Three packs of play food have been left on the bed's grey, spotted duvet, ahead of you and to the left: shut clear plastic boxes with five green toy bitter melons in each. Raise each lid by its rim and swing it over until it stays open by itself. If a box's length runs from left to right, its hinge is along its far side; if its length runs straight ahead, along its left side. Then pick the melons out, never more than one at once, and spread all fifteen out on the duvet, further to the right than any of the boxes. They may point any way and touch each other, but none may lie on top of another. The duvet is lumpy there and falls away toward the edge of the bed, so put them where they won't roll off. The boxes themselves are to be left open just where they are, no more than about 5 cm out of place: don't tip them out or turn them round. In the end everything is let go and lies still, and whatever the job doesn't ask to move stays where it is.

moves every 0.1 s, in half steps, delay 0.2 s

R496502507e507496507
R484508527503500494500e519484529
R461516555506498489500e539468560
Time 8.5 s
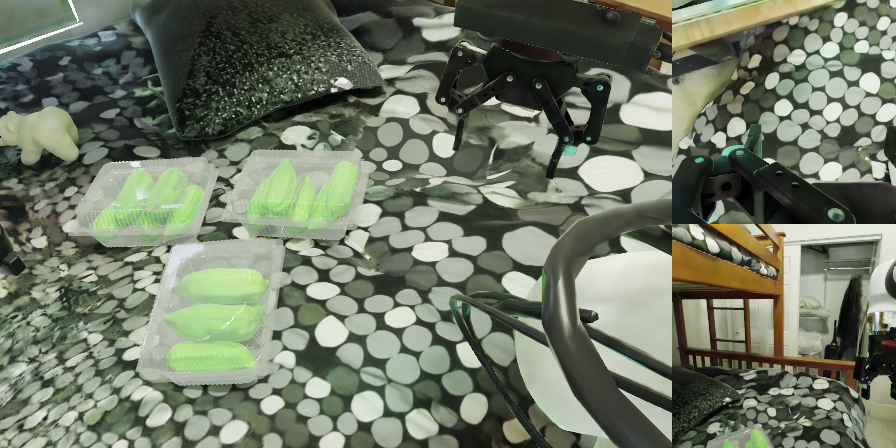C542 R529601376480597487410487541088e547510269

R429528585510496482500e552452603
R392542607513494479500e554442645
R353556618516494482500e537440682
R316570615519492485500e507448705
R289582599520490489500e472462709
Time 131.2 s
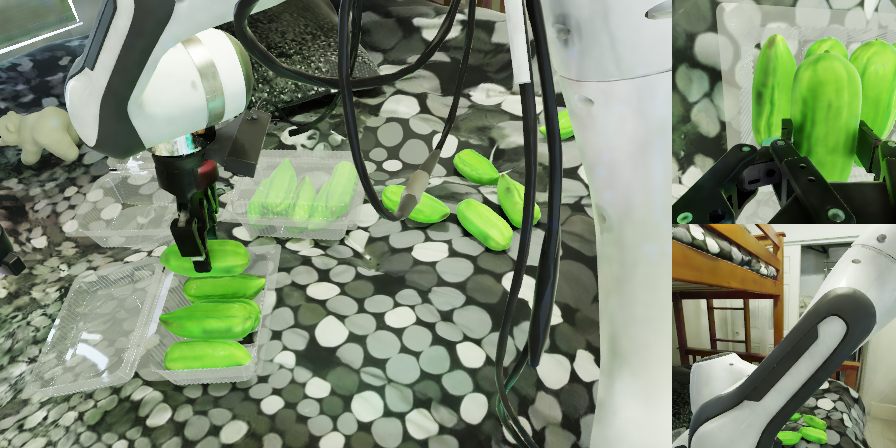C542 R440651403498599485498484401047e511518343

R514500497
R510498499
R506494497
R503494497
R501494499
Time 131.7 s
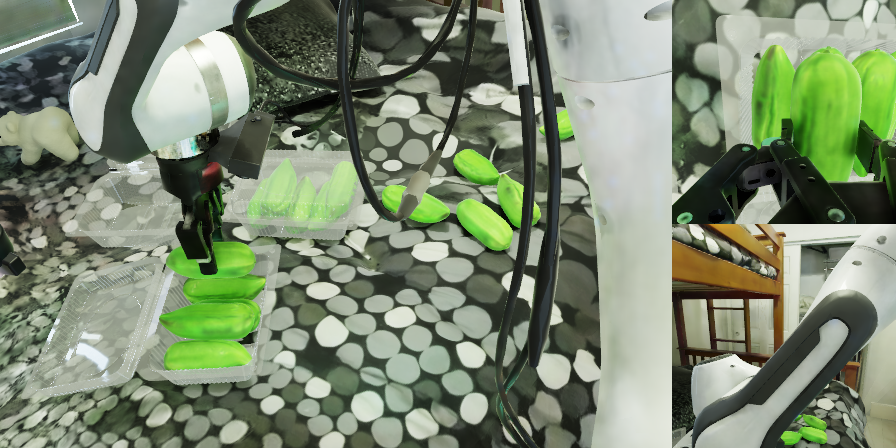C542 R442652403500599485498485401047e511518343

R501496499
hold
hold
hold
hold
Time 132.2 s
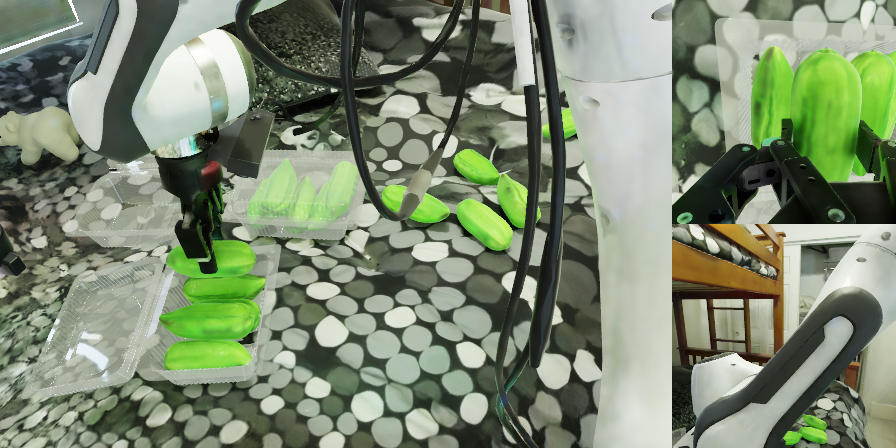C542 R442651402500599485497485401047e511517342

hold
R513476513501502501490
R527452524501504501490
R548454540503508500490
R564466549503512500490
R574484553503514500490
R578500555503514500490
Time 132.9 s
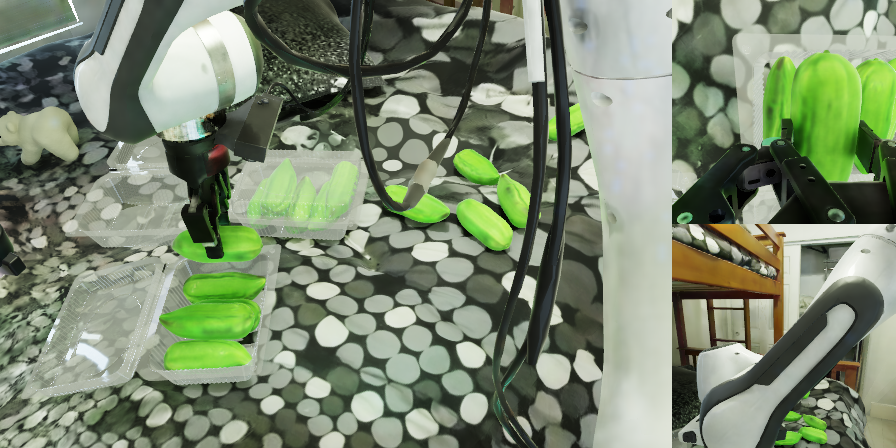C542 R446646406500599487495487401047e513516341

R577506556503514500490
R573506558504512501490
R568504562506512503490
R567504563507510504490
R567504566507510504490
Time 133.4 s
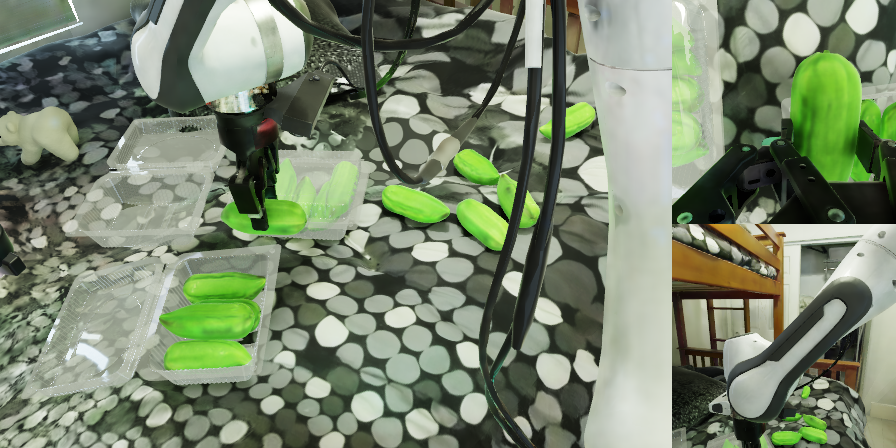C542 R461645416500599488483488402047e518514343

R566504567508510506490
R566504567508510506490
R564506569508510506490
R564506569508510506490
R563508570508510506490
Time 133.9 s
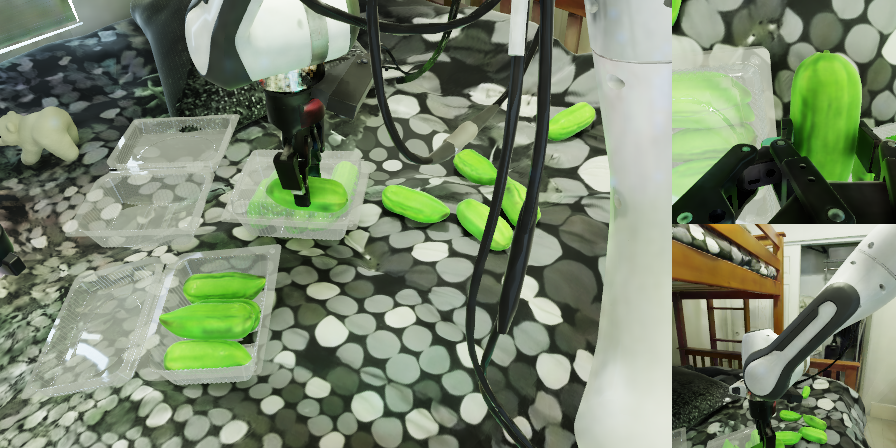C542 R476645427500599490473490404047e521514345

R561510572508510506490
R560512573508510506490
R560514576508510506490
R558516580508510506490
R557518584508512506490
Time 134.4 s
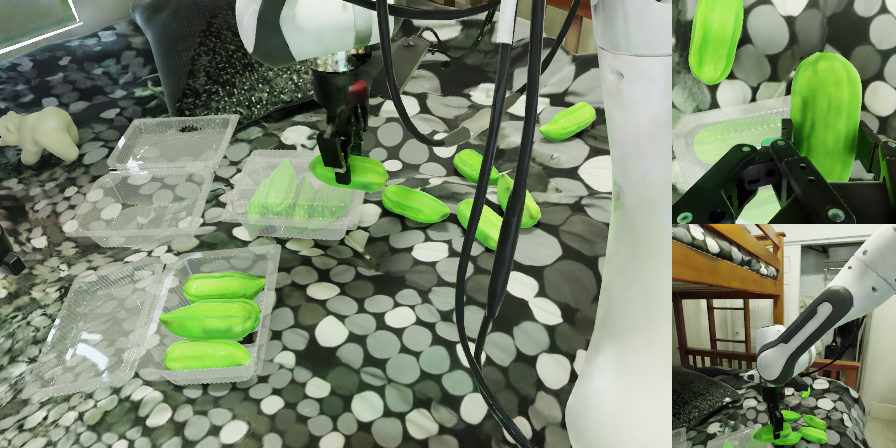C542 R491644437500600493464493407047e525514348

R557518587508512506490
R555520588508512506490
R557520590508510506490
R557520593508510503490
R557522593508510503490
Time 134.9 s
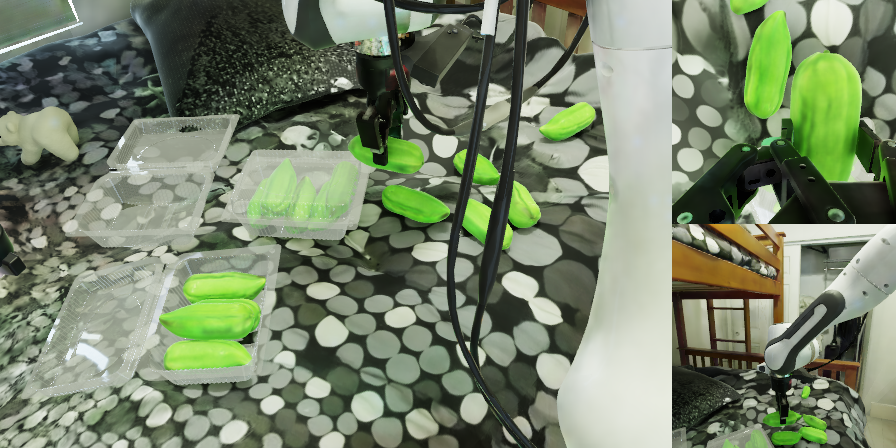C542 R505644447499600495455496411047e527516352

R555532591508510503490
R554544587508510506490
R544566580507508504490
R536584571507506504490
R518602558507502504490
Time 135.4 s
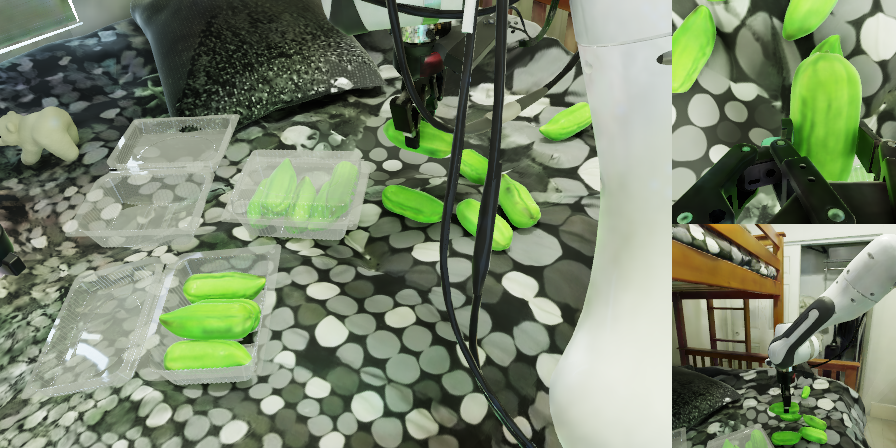C542 R518647458499600498446498416047e528520358

R504612550507498504490
R492606541506496503490
R488594537506496503490
R490576535506496506490
R490564535507496507490
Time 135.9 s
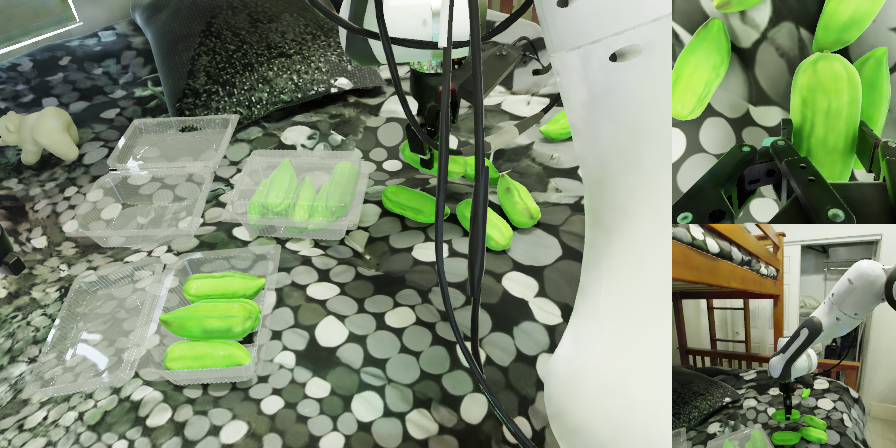C542 R523662462500600499444499417047e526528366

R492550532507496507490
R494542531506496506490
R493532530506496506490
R490524530506496506490
R490520527507496507490
